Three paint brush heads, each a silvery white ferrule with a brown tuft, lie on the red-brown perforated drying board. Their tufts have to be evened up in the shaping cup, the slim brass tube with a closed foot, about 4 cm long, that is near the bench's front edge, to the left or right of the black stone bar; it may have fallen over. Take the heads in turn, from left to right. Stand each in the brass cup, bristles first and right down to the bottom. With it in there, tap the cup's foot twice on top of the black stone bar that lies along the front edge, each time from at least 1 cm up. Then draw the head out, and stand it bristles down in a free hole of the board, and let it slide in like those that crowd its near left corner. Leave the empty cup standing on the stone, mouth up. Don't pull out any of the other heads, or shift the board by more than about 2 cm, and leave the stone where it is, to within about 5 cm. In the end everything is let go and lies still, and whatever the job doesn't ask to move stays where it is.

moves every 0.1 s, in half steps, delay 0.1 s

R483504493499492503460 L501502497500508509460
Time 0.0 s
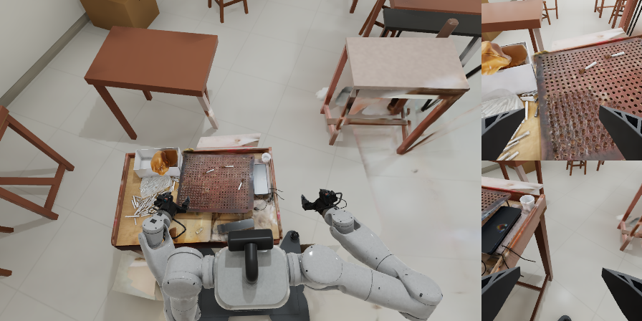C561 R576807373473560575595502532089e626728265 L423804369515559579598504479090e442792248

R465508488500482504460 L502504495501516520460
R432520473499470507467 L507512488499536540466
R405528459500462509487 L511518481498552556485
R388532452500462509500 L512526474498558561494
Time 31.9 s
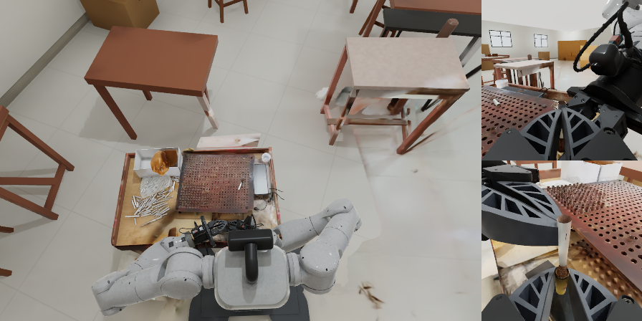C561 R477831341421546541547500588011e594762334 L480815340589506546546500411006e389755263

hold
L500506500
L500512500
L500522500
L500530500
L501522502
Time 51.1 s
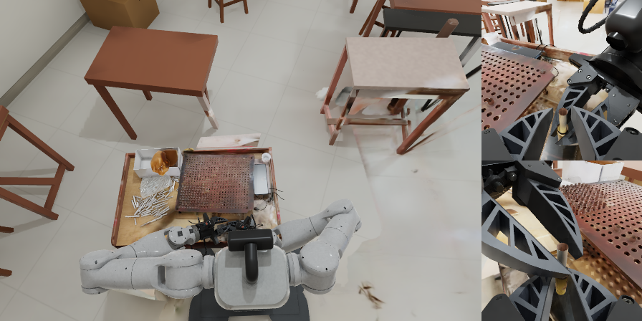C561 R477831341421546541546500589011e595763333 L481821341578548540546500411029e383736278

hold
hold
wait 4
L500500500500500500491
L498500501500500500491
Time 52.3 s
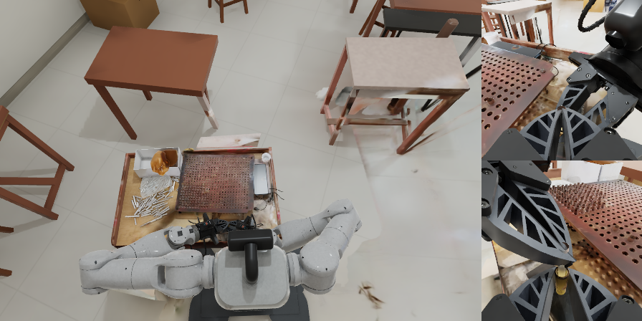C561 R477831341421546541547500589011e595762333 L480821341578549540546500411006e383735277

L498492501500500500495
L498486501500500500495
L500464500
L500446500
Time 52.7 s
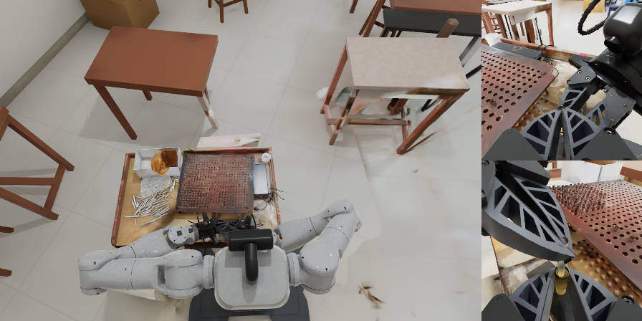C561 R477831341421546541547500589011e595762333 L480819341578549539546499411006e382733277

L493438512
L485440525
L468468558505500502495
L456492583
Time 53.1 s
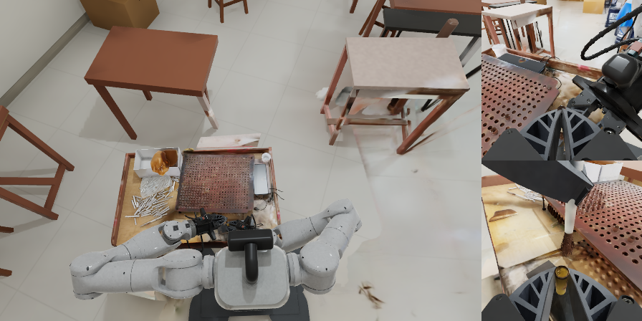C561 R477831341421546541547500589011e595762333 L478808344578549539545499411006e382727275

L445510604
L447512607505500502495
L458518589
L470522567
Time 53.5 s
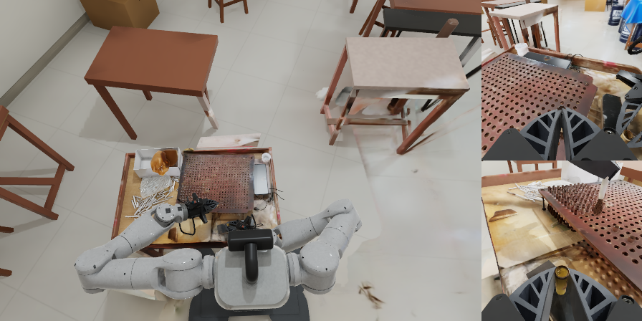C561 R477831341421546541547500589011e595762333 L468810361577550540545501411006e382733278

L488524535
L498522514
L505512502
L504508498
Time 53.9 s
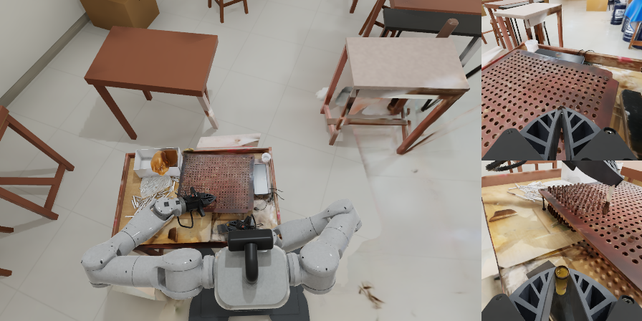C561 R477831341421546541547500589011e595762333 L464814370577549541545503411006e383739283

hold
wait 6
R500504500 L500502500
R500508500 L500504500
R499514498 L500512500
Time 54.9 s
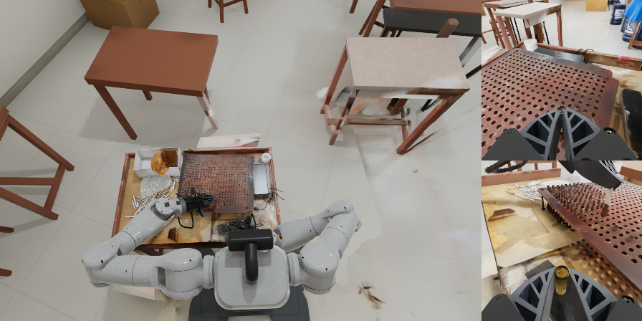C561 R477831341422546542547500588011e595763333 L464815370577549541545502411006e383740283

R497518495 L500518500
R497518495 L499518498
R497516495 L500516500
R496510495 L500510500
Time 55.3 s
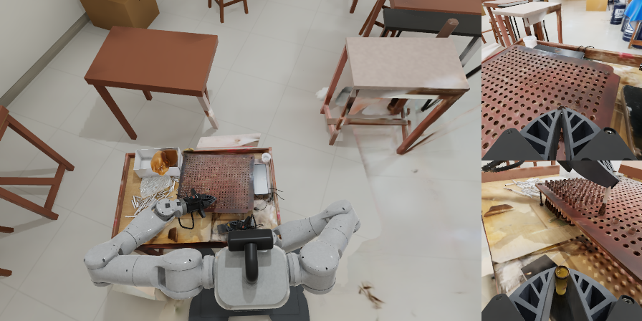C561 R478835342422546542547500588011e594764333 L464818370577549541545503411006e384741284

R496508495
R497504495
R497504495
R500504496
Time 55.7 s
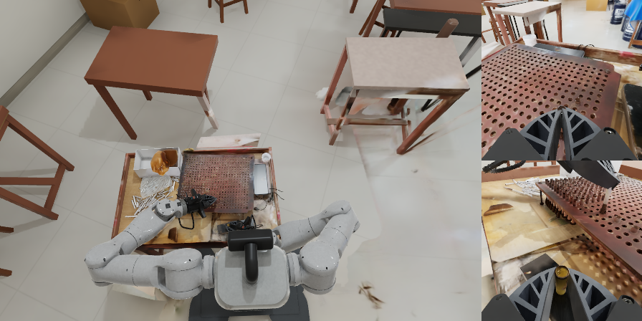C561 R477835342421546542547500588011e593764333 L464819370577549541545502411006e384742284

R500504496
R500504496
R500504496
R500504496
R500504496
R500504496
R501504497
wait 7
R501504497499500498528 L500506500
R501504497499500498528 L500510500
R498498501500500500520 L502522499
R497494504 L502530499
R504492498 L502528499500500500523
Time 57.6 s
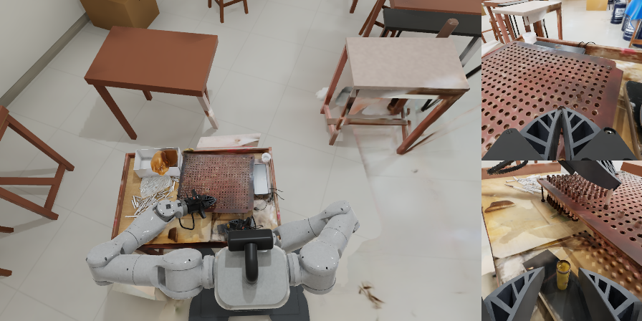C561 R477837341422547541547500588038e593765333 L464821370577549541545503411006e384743284

R509490496 L502520499500500500523
R526478490 L502510499500500500516
R537468485 L500502500
R533466486 L497480499
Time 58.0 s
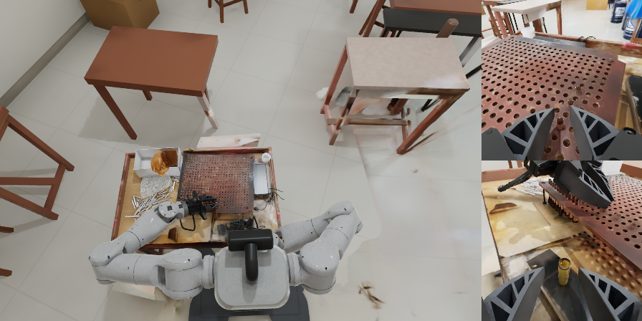C561 R479834339421546541546500589038e596763332 L464826370577549541545503411027e385745285

R528468489 L495462498
R515480495 L485440496
R506494499 L479428492
L480442494501500502515
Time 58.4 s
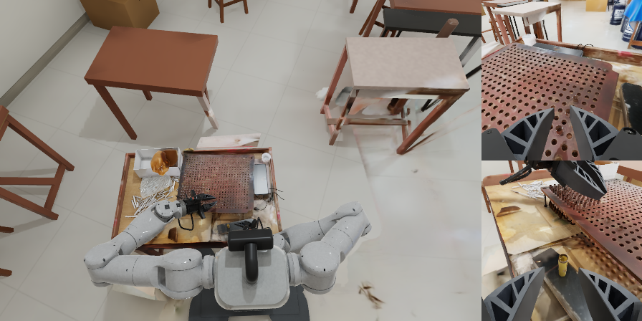C561 R485829336421546541546500589038e602759330 L463818368577549540545502411027e384740283

R502498504 L485464496501500502515
R502498504 L492482497500500500508
L496492500
L498496501
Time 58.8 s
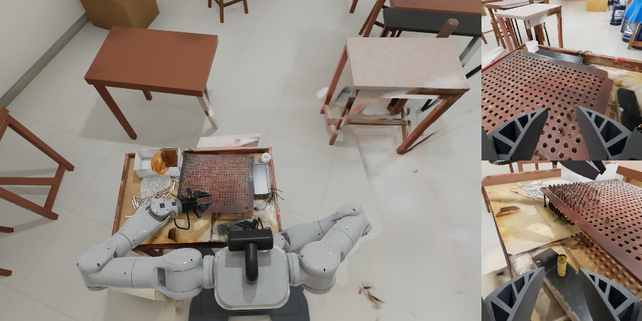C561 R485829337422546541547500588038e602759330 L461812367577549541545502411041e383735280

hold
hold
hold
hold
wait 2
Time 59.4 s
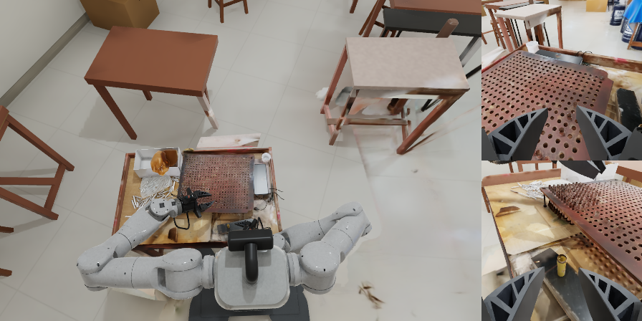C561 R485829337422546541547500588038e602759330 L461811368577549541545502411041e383735280

hold
hold
hold
hold
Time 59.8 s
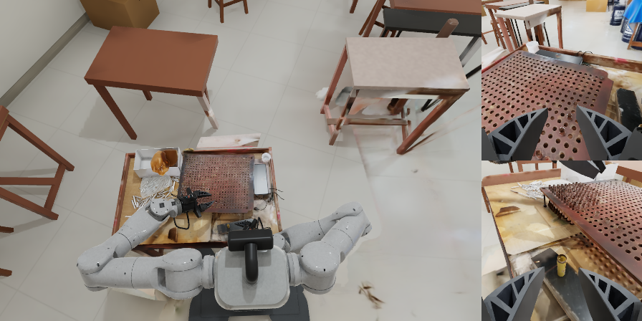C561 R485829337422546541547500588038e602759330 L461811368577549541545502411041e383735280

hold
hold
hold
hold
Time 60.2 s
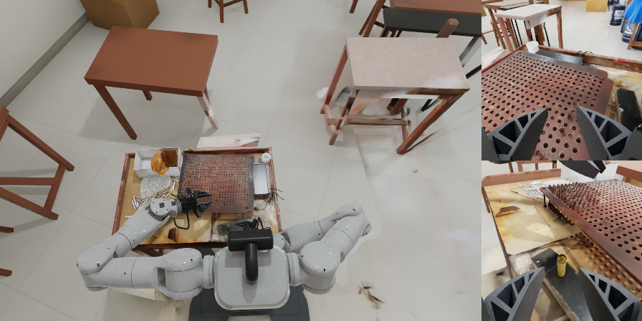C561 R485829337422546541547500588038e602759330 L461811368577549541545502411041e383735280

hold
hold
hold
hold
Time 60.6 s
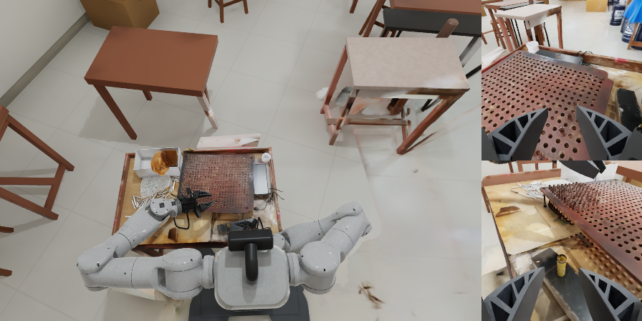C561 R485829337422546541547500588038e602759330 L461811368577549541545502411041e383735280

done
